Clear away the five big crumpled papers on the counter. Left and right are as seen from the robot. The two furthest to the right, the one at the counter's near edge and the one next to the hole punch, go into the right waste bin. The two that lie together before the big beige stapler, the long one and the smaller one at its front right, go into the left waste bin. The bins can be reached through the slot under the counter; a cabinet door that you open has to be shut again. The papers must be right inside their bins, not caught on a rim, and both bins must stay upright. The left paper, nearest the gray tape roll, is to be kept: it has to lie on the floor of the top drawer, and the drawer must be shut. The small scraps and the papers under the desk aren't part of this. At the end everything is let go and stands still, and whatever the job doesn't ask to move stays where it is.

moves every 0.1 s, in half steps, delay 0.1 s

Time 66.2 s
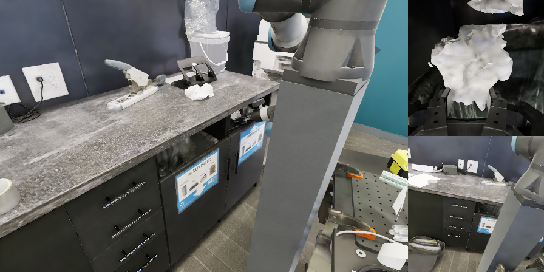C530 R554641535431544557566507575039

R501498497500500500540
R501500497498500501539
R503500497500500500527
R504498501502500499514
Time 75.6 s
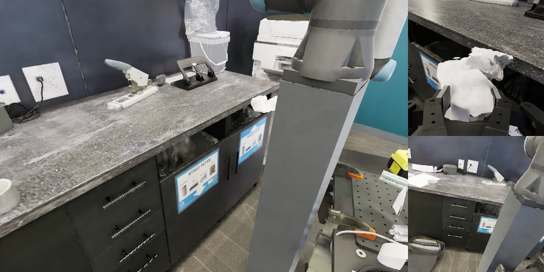C530 R588602487412546514514496599047

R484608562505542496490
R460592578507536502490
R449580583506534505490
R437564592507528508490
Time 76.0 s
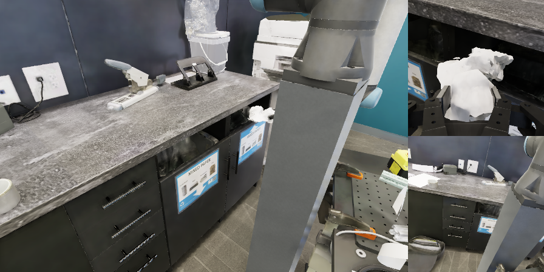C530 R583619501419546537538492592047

R432556591506524511490
R424550598508520512490
R417548602507518515490
R414544599507514515490
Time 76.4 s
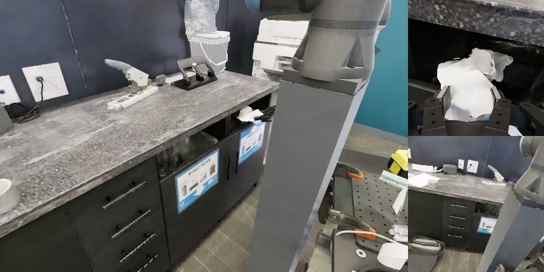C530 R571628519423538551551490585046

R417540594506512513490
R426536576504508511490
R435532567503506510490
R451524545502502508490
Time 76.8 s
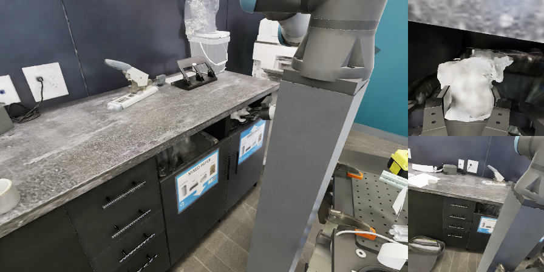C530 R558634536424531557557491582046

R462520533
R478512511
R488508502
R494506494
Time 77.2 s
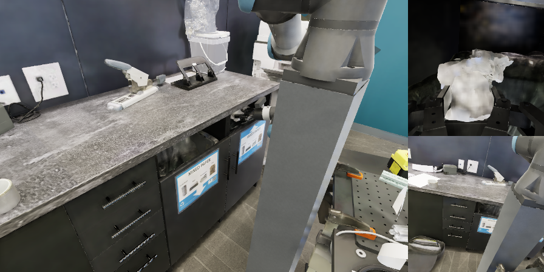C530 R554636540423529557557491581045

R497504497
R497504497
R497504497
R497502497
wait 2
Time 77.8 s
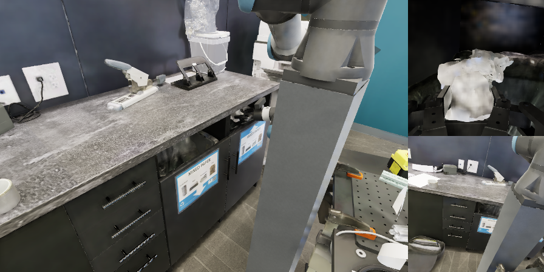C530 R554636540423529557557491581045

hold
hold
R500500500500500500540
R502500499500500500540
R502500499500500500540
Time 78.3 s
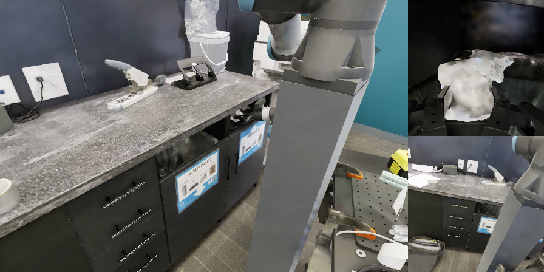C530 R554637539423529557557491581053

R504498499500500500532
R504498499500502500520
R506498498500500500507
R504498501
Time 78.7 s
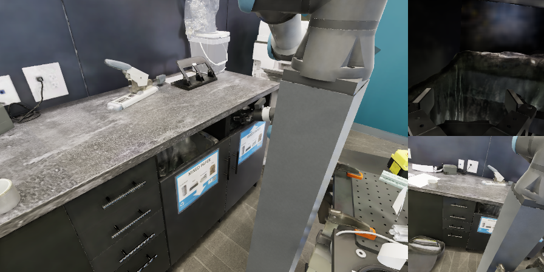C530 R554636539423529557558492581085

R504500501
R505498503
R505498503
hold
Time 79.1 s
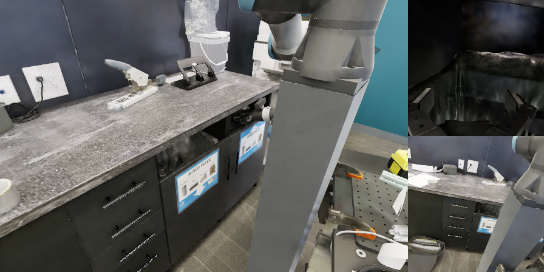C530 R554636539423529557557492582085

hold
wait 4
R518498484499502496500
R538498467496502493500
R570480442495500491500
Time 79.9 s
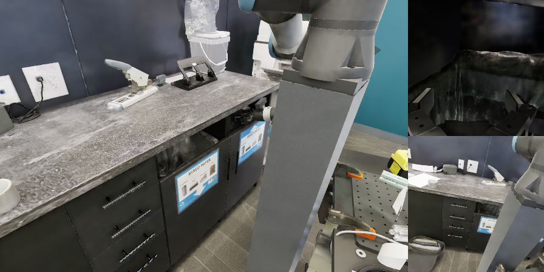C530 R557636536424531557558491581085

R588462432496498493500
R598436425
R600426430497498499500
R586430439499502496500
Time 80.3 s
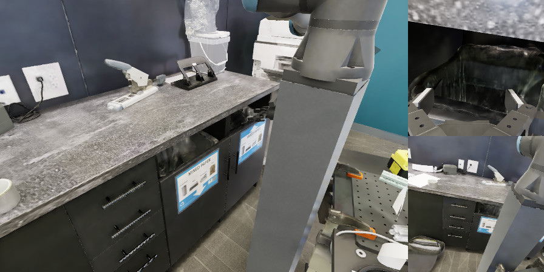C530 R574627523425535556557492582085

R575442447498506492500
R550464459499508492500
R538476469500508494500
R517490486
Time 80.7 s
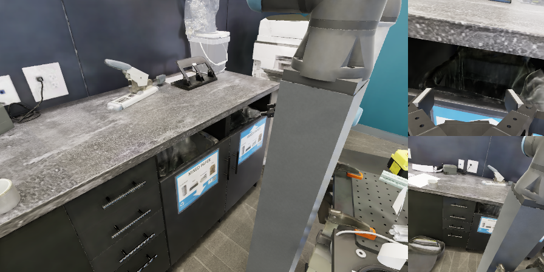C530 R584619515428538558559490580085

R506496494
hold
hold
hold
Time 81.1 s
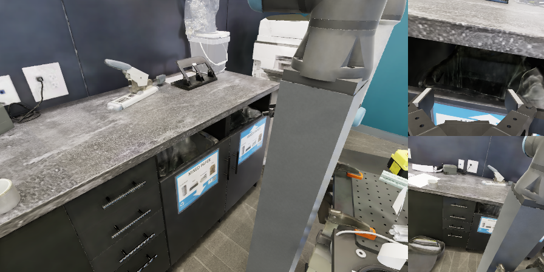C530 R586618515429539559560489579085

hold
hold
hold
hold
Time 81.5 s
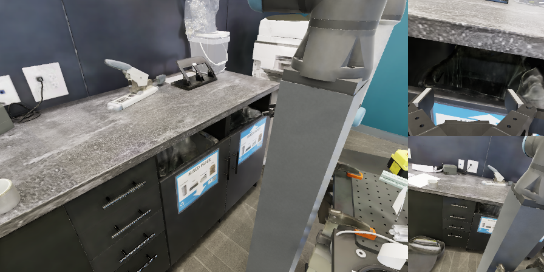C530 R586618515429539559560489579085

hold
hold
hold
hold
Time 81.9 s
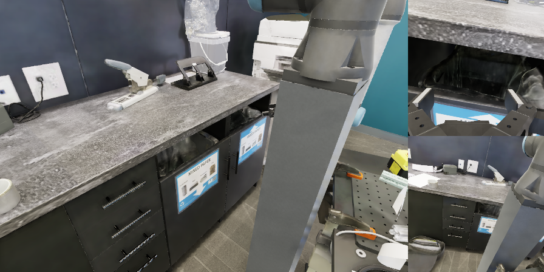C530 R585618515429539559560489579085

hold
hold
hold
hold
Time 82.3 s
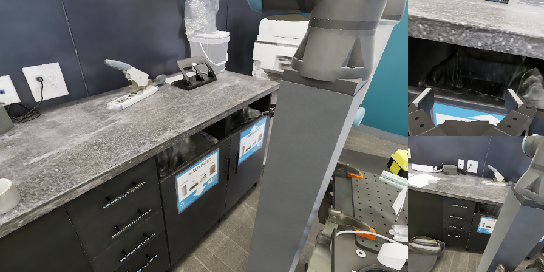C530 R585618515429539559560489579085

done
